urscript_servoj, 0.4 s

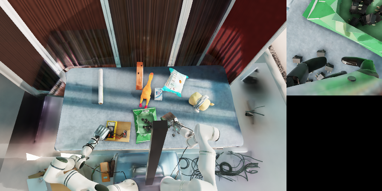R joints 76 -83 -26 -90 -46 55 -3, 431 -152 60, -14 19 -97, 85 52 -2, 27, tips 4 96 114, -8 121 142, -16 79 91, -33 80 78, -49 78 65. L joints -31 -78 5 -78 89 53 7, 376 281 40, -2 -28 -96, 92 -39 9, 0, tips -13 100 107, 5 104 142, 11 79 90, 26 80 78, 42 87 67. Camera 51 23 1303, 45 -2 -89, -5 -100 -1
servoj([1.3256, -1.4432, -0.4535, -1.5635, -0.8016, 0.9555, -0.0542]) # right
rq_move(188) # right
set_thumb([0.004, 0.096, 0.114]) # right
set_index([-0.008, 0.121, 0.142]) # right
set_middle([-0.016, 0.079, 0.091]) # right
set_ring([-0.033, 0.080, 0.078]) # right
set_little([-0.049, 0.078, 0.065]) # right
servoj([-0.5489, -1.3659, 0.0956, -1.3605, 1.5559, 0.9274, 0.1173]) # left
rq_move(255) # left
set_thumb([-0.013, 0.100, 0.107]) # left
set_index([0.005, 0.104, 0.142]) # left
set_middle([0.011, 0.079, 0.090]) # left
set_ring([0.026, 0.080, 0.078]) # left
set_little([0.042, 0.087, 0.067]) # left

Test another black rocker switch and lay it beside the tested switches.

servoj([1.6517, -1.5340, -0.4418, -1.5574, -0.7781, 0.7806, -0.2070]) # right
rq_move(175) # right
set_thumb([0.004, 0.096, 0.113]) # right
set_index([-0.008, 0.120, 0.142]) # right
set_index([0.005, 0.103, 0.142]) # left
